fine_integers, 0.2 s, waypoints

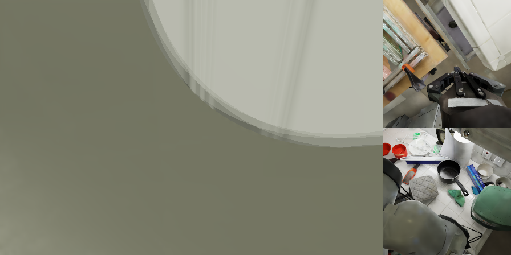R 138 -352 24, -7 8 -99, 78 -62 -11, 0. Camera -1058 1280 964, 31 -78 -54, -93 -37 0
13829,-35191,2415,-27354,-13174,375,0

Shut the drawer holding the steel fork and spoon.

13390,-36067,2393,-27836,-12497,605,17
